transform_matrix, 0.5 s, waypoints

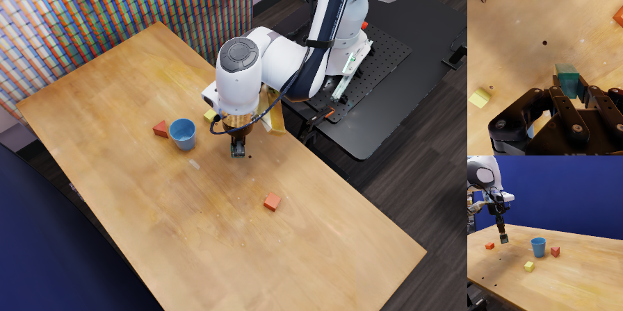R 479 70 115, 0 0 -100, 63 78 0, 27. Camera 747 368 861, -29 -34 -89, -75 66 -1
matrix: -0.778 0.628 -0.001 0.479 0.628 0.778 -0.002 0.070 0.000 -0.002 -1.000 0.115; gripper: 0.027

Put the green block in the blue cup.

matrix: -0.909 0.418 -0.002 0.542 0.418 0.908 -0.006 -0.082 0.000 -0.006 -1.000 0.145; gripper: 0.000
